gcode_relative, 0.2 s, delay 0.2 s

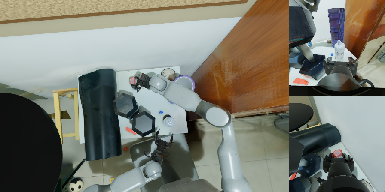R 729 53 157, 37 41 -83, 75 -66 1, 54. L 343 -56 115, 64 -54 -55, -65 -76 0, 89. Camera 404 78 1421, 16 -5 -99, -30 -95 0

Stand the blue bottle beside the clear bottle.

T1 G91 G1 X-34.0 Y-8.6 Z31.9 A-3.6 B-0.1 C8.5 S12.2
T2 G91 G1 X0.0 Y0.0 Z0.0 A0.0 B0.0 C0.0 S89.3
